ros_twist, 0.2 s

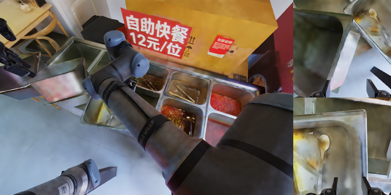R 499 27 203, -13 3 -99, -20 -98 0, 40. L 478 393 407, 10 -8 -99, -74 -68 -2, 60. Camera 164 -104 788, 45 2 -90, 1 -100 -1

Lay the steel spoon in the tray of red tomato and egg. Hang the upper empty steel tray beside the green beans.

right_twist: {linear: {x: -0.040, y: 0.161, z: -0.014}, angular: {x: 0.00, y: 0.00, z: -0.29}}
right_gripper: {position: 0.034}
left_twist: {linear: {x: 0.078, y: 0.018, z: -0.015}, angular: {x: 0.12, y: 0.26, z: -0.68}}
left_gripper: {position: 0.050}
